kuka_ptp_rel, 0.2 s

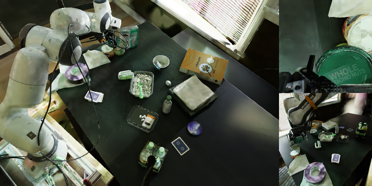R joints 12 46 11 -83 -11 134 39, 702 267 152, 10 4 -99, 19 98 6, 84. Camera 82 -510 1086, 40 34 -85, 64 -76 0

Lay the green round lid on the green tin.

PTP_REL {A1 0.57, A2 1.93, A3 -0.16, A4 4.05, A5 -0.26, A6 -1.52, A7 -0.14}
GRIP(73.7)
